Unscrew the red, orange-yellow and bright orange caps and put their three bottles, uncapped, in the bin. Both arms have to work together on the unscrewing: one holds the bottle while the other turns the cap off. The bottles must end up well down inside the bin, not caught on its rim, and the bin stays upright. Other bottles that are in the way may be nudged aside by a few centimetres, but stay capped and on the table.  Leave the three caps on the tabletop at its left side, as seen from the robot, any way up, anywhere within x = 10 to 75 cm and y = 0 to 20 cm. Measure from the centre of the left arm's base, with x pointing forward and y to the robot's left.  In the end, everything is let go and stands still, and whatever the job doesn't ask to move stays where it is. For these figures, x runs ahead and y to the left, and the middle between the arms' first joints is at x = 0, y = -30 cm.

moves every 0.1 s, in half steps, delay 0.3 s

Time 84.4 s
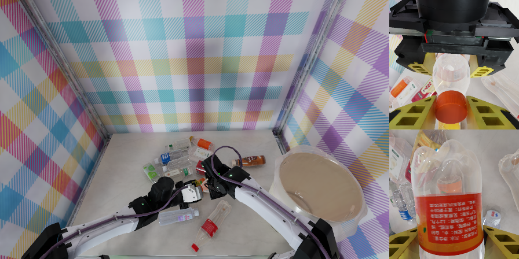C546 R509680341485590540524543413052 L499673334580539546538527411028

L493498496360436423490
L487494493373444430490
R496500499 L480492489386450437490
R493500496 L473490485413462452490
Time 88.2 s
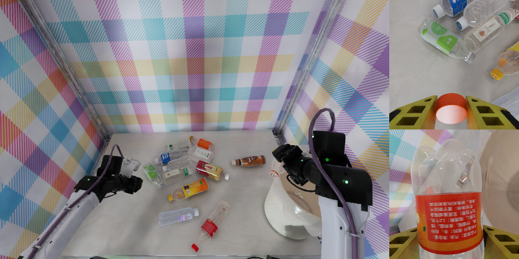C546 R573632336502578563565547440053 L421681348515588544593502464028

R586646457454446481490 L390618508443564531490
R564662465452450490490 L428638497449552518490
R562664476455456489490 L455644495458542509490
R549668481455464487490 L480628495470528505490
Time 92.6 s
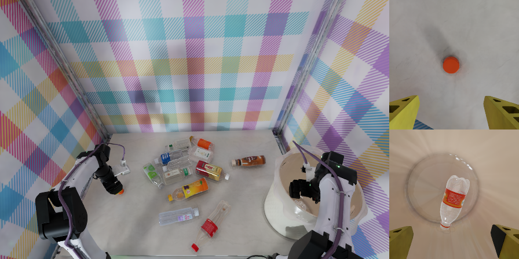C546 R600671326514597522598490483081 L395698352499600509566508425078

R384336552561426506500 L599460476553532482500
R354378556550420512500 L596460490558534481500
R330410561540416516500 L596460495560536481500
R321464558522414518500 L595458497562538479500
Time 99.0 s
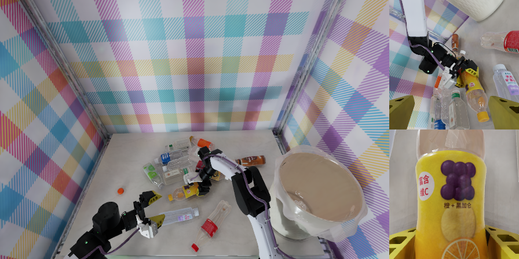C546 R491717353450584480463500593056 L463670315583526549508582443078

R575346422492478540490 L532484531515496495500
R569376417492480543490 L530478532515496495500
R545416419491482536490 L525474529517494494500
R524438429491486530490 L523472528517494494500
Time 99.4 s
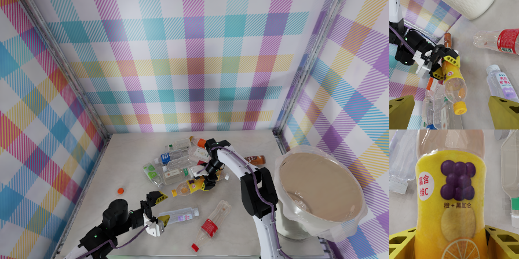C546 R500698352444580478458495591056 L469676317583532546503580440078

R503448450495490523490 L519466524517494494500
R496450460497494517490 L513466521515496493500
R494450469499498513490 L510464518515496493500
R495452470496500510490 L507464515513496493500
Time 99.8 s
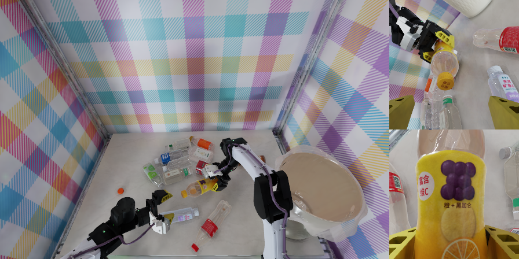C546 R507693346437572473453493588056 L472678319583532546502580441078

R495454473496500510490 L506466514513496493500
R495456473496500507490 L506468514511496494500
R497462477496500507490 L507468513511496494500
R497474483 L506472511510498496500
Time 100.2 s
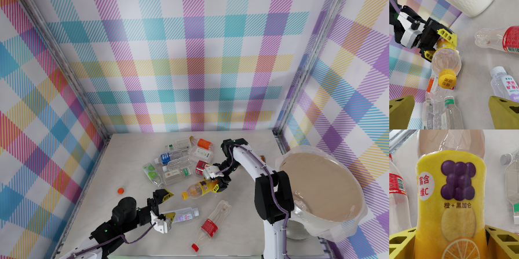C546 R507692344435570472452491587056 L472677320582531547503581442078

R498492490 L504476510508498497500
R499502496 L502480507506498497500
R500506500 L501488504
R500506503
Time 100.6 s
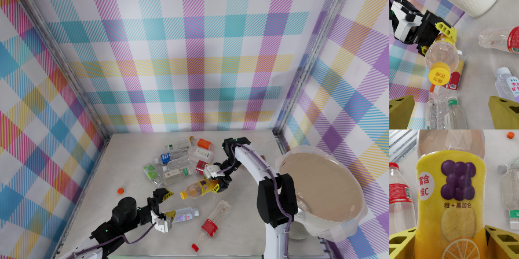C546 R507686341432568471452490587056 L473675321582528549505583444078

R499506501
R500506503
R500506503
R500506503
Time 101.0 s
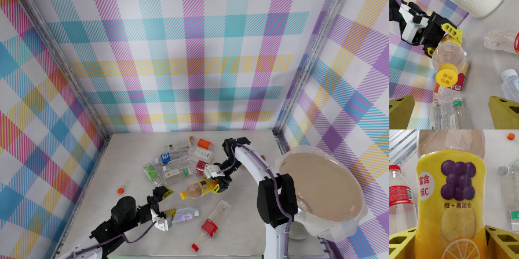C546 R507686341432567471452490587056 L473673322583526550506584446078

R500506503
R500506503
R500506503
R499506501 L517500511500502503500
R499506501 L534496522499502504500
R499506501 L546500530
R500506503 L546504530504500501500
R500506503 L536504526
R500506503 L529502522507498498500
R500506503 L516490518507498496500
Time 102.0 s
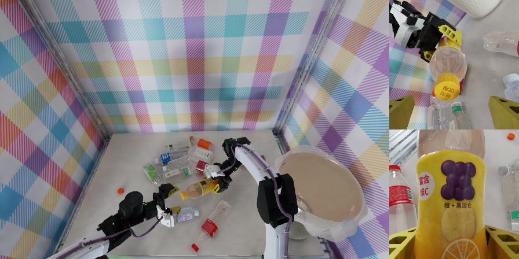C546 R507686341432567471452490587056 L480675325582530548502583444078

R500504503 L509486511507498496500
R499504501 L502488507506498497500
L501492504
L500494503
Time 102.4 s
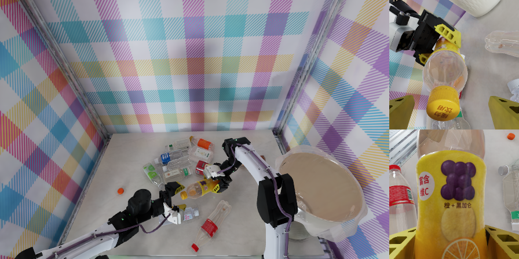C546 R507686341432567470452491587056 L483676327582530548502583445079

L501496501
hold
hold
L500500500500500500460
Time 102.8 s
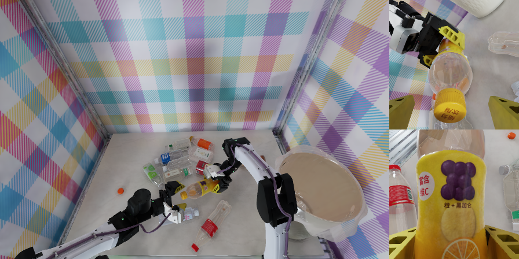C546 R507687341432567470452491587056 L483675328582529549503584446079

L500502500500500500460
L500502500500500500460
L500502500500500500460
L500502500500500500470
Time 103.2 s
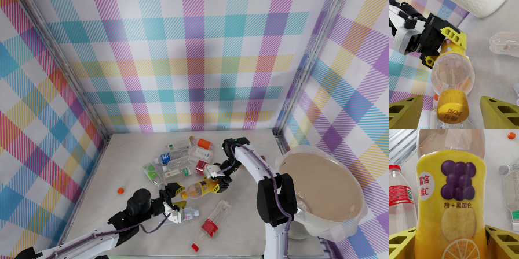C546 R507687341432567470452491587056 L484674328582528549503584447039

L499500501500500500472
L499500501500500500472
L499500501500500500472
L499500501470492482490
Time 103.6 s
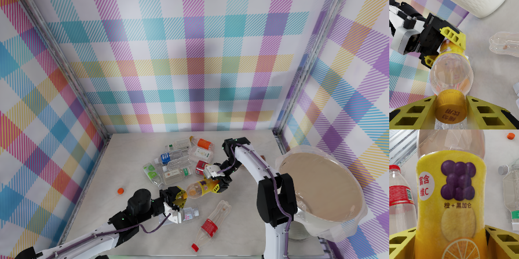C546 R507687341432567470453491588056 L484675328582528549503584446029

L499500501441482466490
L499500501404470444490
L500500500380462429490
L499500499364456419490
L499500499356454413490
L497500500351452412490
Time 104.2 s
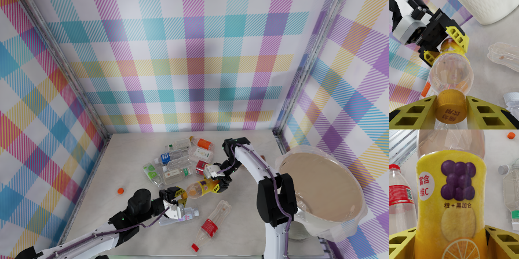C546 R507687341432567470452491587056 L484675328582529549519567429029

L497498500351452412490
L494498497353454413490
L493498496356456413490
L488494489370460422490
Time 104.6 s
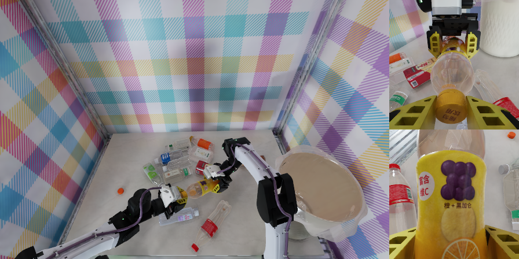C546 R507687341433568470452491587056 L483675329582529550554489417029

L483492483383466429490
R496498496 L477488478410474444490
R497498497 L471488475433482457490
L473492474459492474490
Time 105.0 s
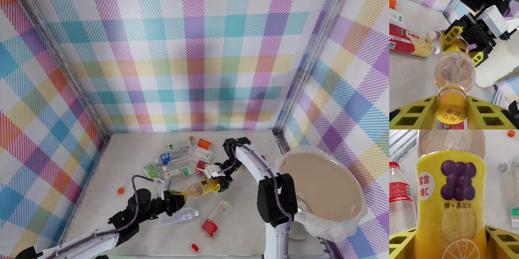C546 R508687342433568471453490588056 L482676329581529550555432451029

L474500475473498485490
R507504501 L481506476483502492490
R507502501 L487516479486504497490
R504500501 L488528483486502503490
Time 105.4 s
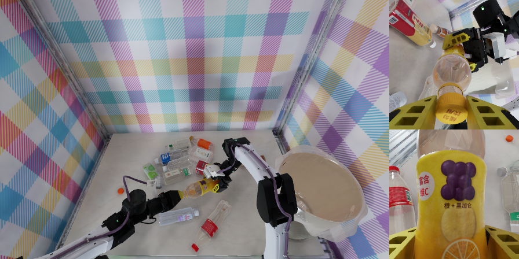C546 R506686341432567470452490587056 L479672328582526551541411480029

L488534486486502503490
L488534486487502504490
L488532486487502504490
L490526487490502504490
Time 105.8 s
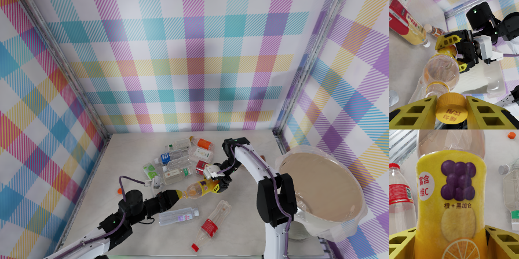C546 R507687341433568471452490587056 L479670327583524551538410480029

L494516492493502502490
L497508494
L499504499
hold
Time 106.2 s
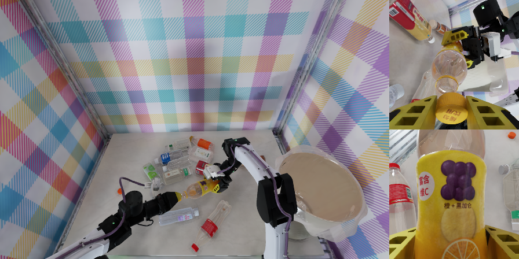C546 R507687341433568471452490587056 L477673325583528549540410484029

hold
hold
R513482496503508491490 L486494495501498501490
R525464491505514483490 L471492486501496501490
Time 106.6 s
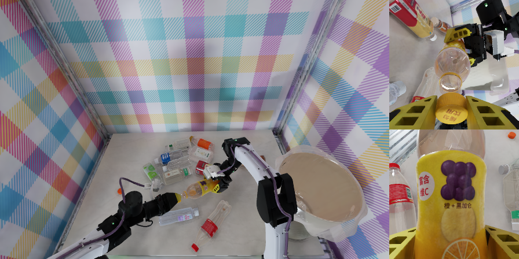C546 R507687341433568471452490587056 L477674325583528548540409485029

R558426481516532466490 L439492483507490515490
R584384470527548454490 L415500482513488529490
R605356466536564448490 L402518495518488553490
R615356464539574448490 L400536506518488570490
R624378464533582451490 L403544514516492582490
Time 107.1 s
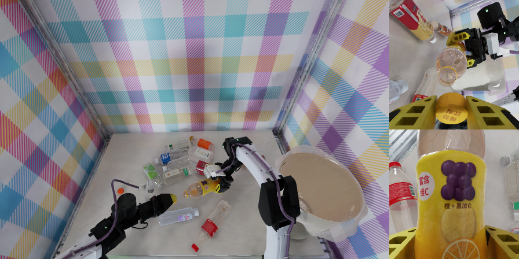C546 R510683340438575477458493590056 L471671323581527551541410484029

R627390469533586457490 L400534517517496586490
R634388474539590463490 L396526516517502589490
R638382472546590467490 L393522516513506590490
R647378469552590467490 L391526515506512592490
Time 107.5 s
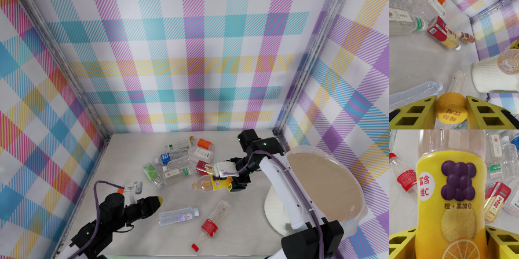C546 R525661334454588511486480597056 L456675324568544559565426481029

R652378469556590468490 L389528515499516593490
R663386466553588465490 L387532513490524591490
R673392464552586461490 L384530511483528589490
R683406460542582451490 L384528508477534584490
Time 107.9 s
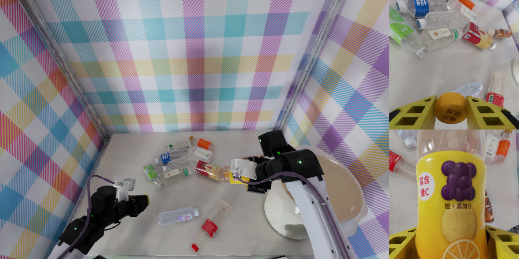C546 R543646329479588542520462590056 L440676327546563563588457478029

R687416456534580444490 L384524505470540580490
R690440456520580444490 L384526505464548571490
R693458456509580445490 L384532505457552567490
R678502469495574456490 L388552501450558555490
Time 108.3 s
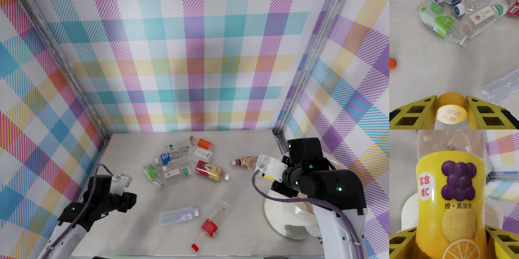C546 R567634324515579559543441568056 L423682331522582552596491473029

R661542486485566469490 L392566499444562546490
R625582506483554489490 L409590496445558533490
R601606522484544502490 L425606494449554524490
R568624527492540511490 L449614492461544515490
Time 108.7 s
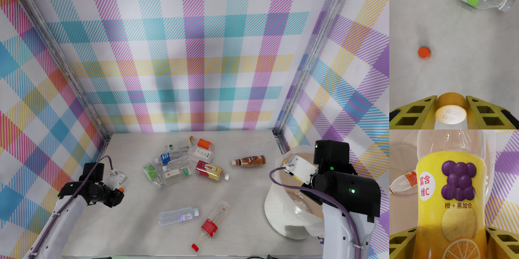C546 R596637315553577536558436550056 L403690334504596528587511452029

R550632526502540518490 L465618496470532508490
R527638526509540522490 L482610496479522505490
R513642527513542527490 L489600495483514503490
R500640528516544527490 L491572497489510503490
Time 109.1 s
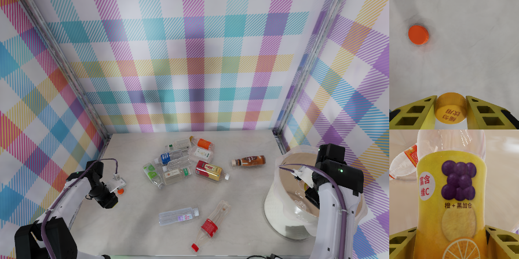C546 R606660314549587508575453547056 L394707334500600507576504435029

R495638528517544525490 L491552497490508504490
R495618528519542521490 L493532496493506504490
R495598528519538515490 L493524490490506504490
R502566530519530507490 L495520485489506503490
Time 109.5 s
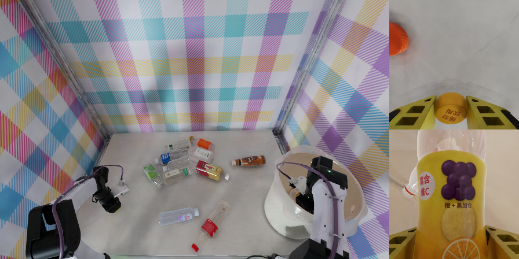C546 R604685313532594495590471532056 L393719335501600503573502432029

R506544528517522503490 L497520480486506503490
R512522525514514497490 L498520479486504503490
R514510520513508496490 L497520477486504503490
R514504514510506493523 L498516479487504502532
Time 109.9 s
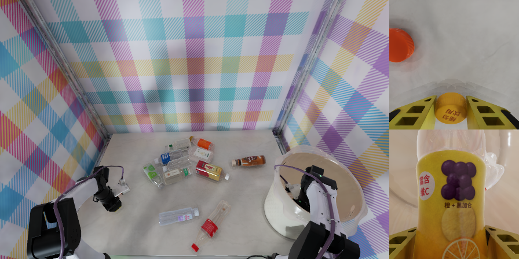C546 R600699314522597493596480517056 L393720337500600505573504431029

R514504511508504494523 L501508484490504502532
R513502510507504493520 L503502489494502500526
R513502510506502494500 L501500490
R511500508506502494500 L503500491
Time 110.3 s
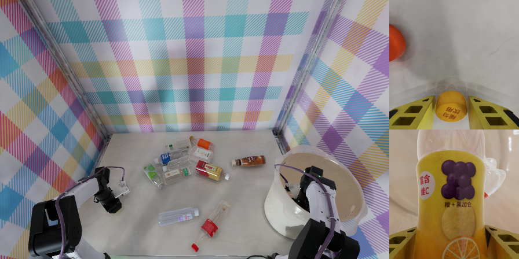C546 R601700315521598495597480514077 L392722335499600502572502430059

R511498505504502496500 L504500493
R507500501 L503500494
R504498501
hold
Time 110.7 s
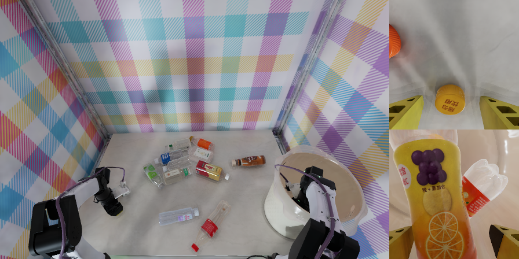C546 R602700316522597497597478513077 L392722334499600500571501430059

hold
hold
R497476503506494500500 L501482501
R494454509511488503500 L501466501
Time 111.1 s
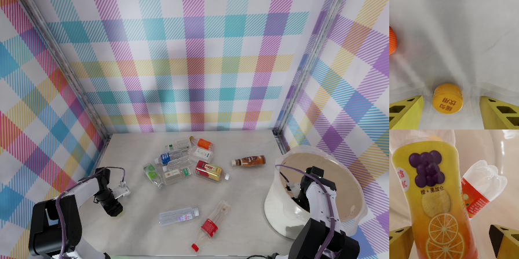C546 R602700316523597498597478512077 L392722334499600499571500430059

R489402520526472502500 L500424503
R484352531538458504500 L500384511506500500500
R472316534545444502500 L513354518520504500500
R458312529544436501500 L528346508527508498500
R441326521538428498500 L559364490535518492520
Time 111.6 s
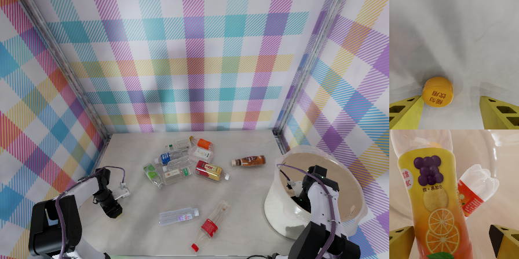C546 R603691320523597509596475516077 L393717332500600495571496430059

R431336520535424495500 L587382484542528488520
R415340518532420492500 L606406488551536482511
R404340521534418488500 L611432485553540479500
R374358521528414488500 L613454487553544476500
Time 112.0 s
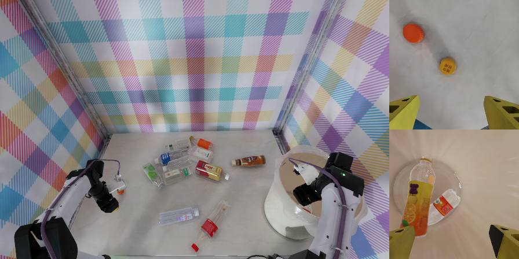C546 R600663326521590538587465535077 L398697332499599511567509426078

R350380520521410490500 L610458498558546475500
R328426514511406497500 L609450514565546473500
R320462507503408503500 L611444521567548471500
R322518495490410507500 L612438522569550469500
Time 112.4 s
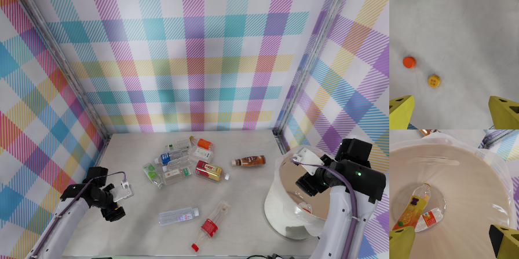C546 R587638331511579561565448556077 L414691325512595529551519416078

R329548485483412509500 L614434521569550466500
R347578472472414506500 L614430521569552466500
R356594462468414502500 L615426519569552463500
R369600454466412498500 L615420516569554463500
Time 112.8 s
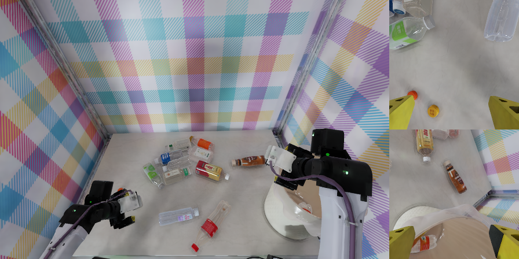C546 R560636333482579558533449579077 L429688322531584545533535412079

R378608454462410494500 L616416515569554461500
R386614454460412492500 L618410511570554459500
R392614451459410491500 L618406508570554456500
R394618448459412491500 L613400504570554456500
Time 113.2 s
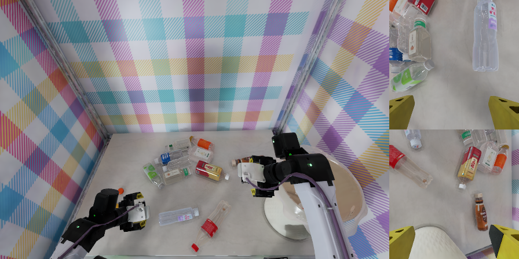C546 R541649328465587535500463593077 L442686320550571550518548414079

R397620451462412491500 L609394502570552454500
R407626455463418492500 L595396503563544458500
R416626463466426495500 L582402501557538461500
R439614474473444499500 L561410503546528467500
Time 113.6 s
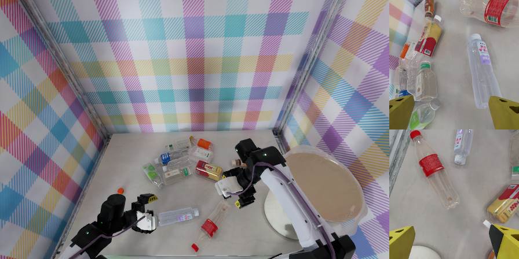C546 R523671321466594494452489587077 L458683317573550546504565425079

R457600481479460502500 L545416502540522470500
R477568486486476506500 L531422502535514475500
R487546490490486507500 L524428501529512478500
R488524489492490506500 L518438498524510481500
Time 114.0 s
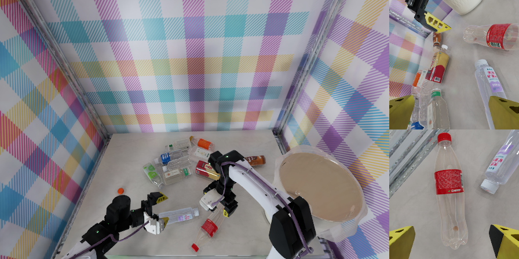C546 R514691318478593471428505570077 L467680317583537541500574433079

R490512485492492506500 L516444498521508484500
R491506483490492504500 L516446498521508484500
R494506480489494503500 L514448500521508484500
R494504480489494503500 L513452498520506486500
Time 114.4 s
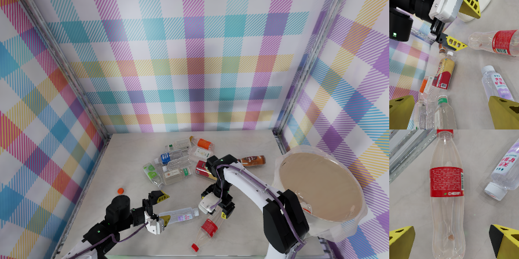C546 R513696319478593470426504567077 L468677318585533541501577436079

R495504479487494502500 L508460500517504488500
R495504479487494502500 L506470500511502491500
R498502482489496500500 L501478501508500494500
R500500483492498500500 L500488503
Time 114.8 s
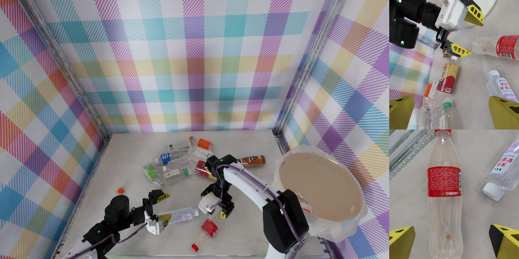C546 R512697319477592470425503567077 L470673317587527540503580440079

R503496486494498497500 L499496501
R505496489
R506498491
R504498496
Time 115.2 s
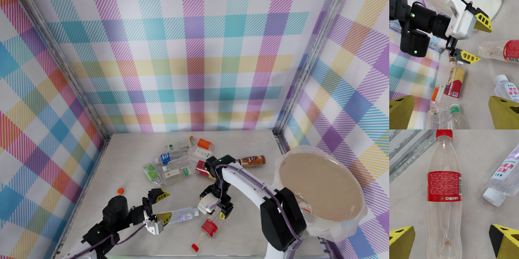C546 R511697318476591467424504565077 L470670317588523541505582443079

L499504501
L499504501
hold
hold
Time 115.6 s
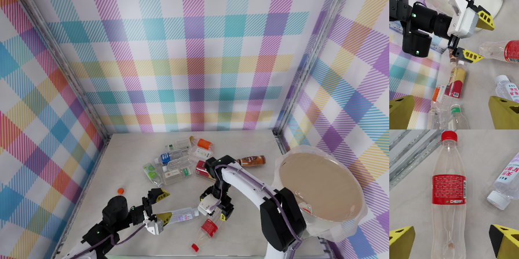C546 R512697317477591465424506565077 L470670317588523541505582444079

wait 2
R513534507 L499504501
R523566511
R530598521
R528612541509500506500
R518596551513500507500
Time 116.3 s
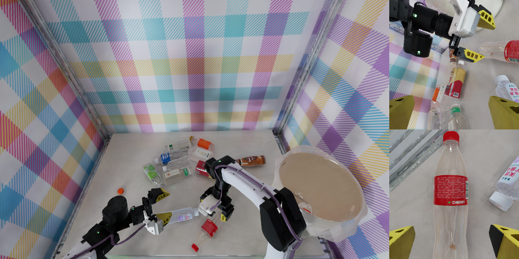C546 R513700314479590462424510564077 L470670317588523541505582444079

R508574549517498508500
R499542544519496507500
R499524535517498505500
R502516530514498503500
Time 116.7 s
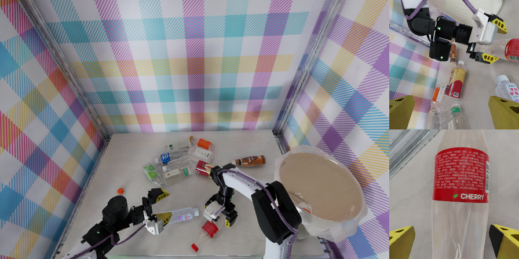C546 R518714315479589459425512565077 L470670317588523541505582444079

R503514525511500503500
R505512521510500501500
R505512521508500500500
R505510518508500500460
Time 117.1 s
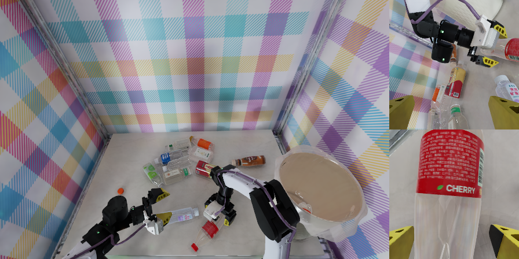C546 R517716317477590462424508564077 L470670317588523541505582444079

R503506514506500500460
R502504507503500500460
R501504504503500500460
R500504506503500500460
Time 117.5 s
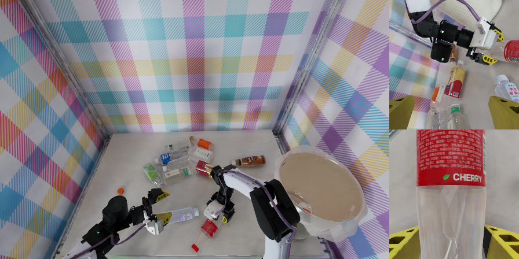C546 R517717319477591464424506564055 L470670317588523541505582443079

R501504504501500499460
R501480504 L506502503
R501456504 L510502504
R507402521500512506490 L520504508501502501500
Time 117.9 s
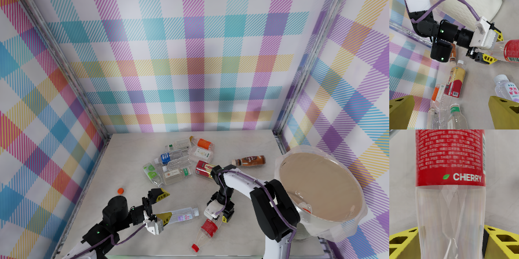C546 R517717319477591464423506564055 L470671317588523541505582443079

R512350537499524513490 L531502511
R522332558496546527490 L538494515507502498500
R528336560491560538490 L541482520513502496500
R523368548487560543490 L541472523515500493500
R512394539485554544490 L540464528518500490500
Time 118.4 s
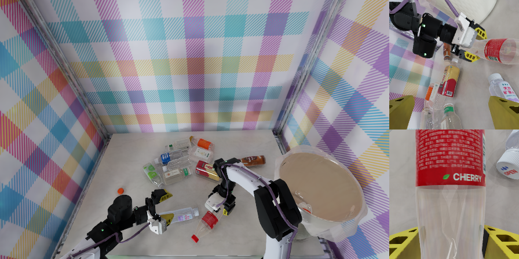C546 R520706330471592472430500572055 L473676318587529539500579439079

R493418519485538538490 L537456525520500488500
R483432509488526533490 L534450525520498488500
R476444496489516526490 L530444521520498488500
R474454489489510520490 L527442521518500487500
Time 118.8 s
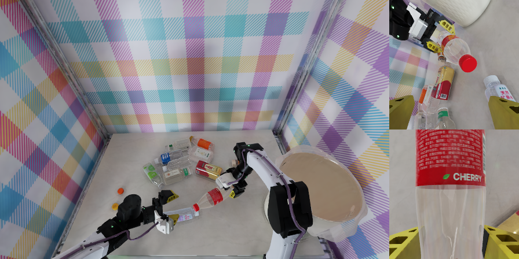C546 R528694342450585484454490588055 L477681319587532538498579439079

R476458485488508516490 L522442518517500488500
R479460485489506514490 L517446517515500487500
R480462486490506513490 L516448512514500488500
R480462486490506513490 L516448512514502488500
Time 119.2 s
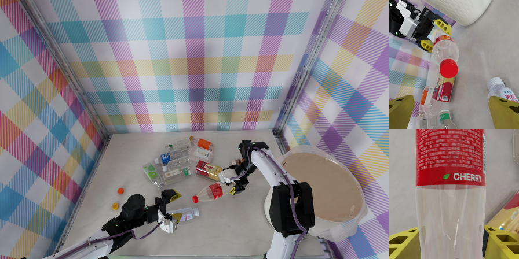C546 R527692343445582486458488590055 L479680321587531539498581441079

R483468486490506510490 L516450510513502490500
R487476487493504507490 L513456510511502491500
R491484489496502504490 L509472506508502494500
R496490493 L504490501
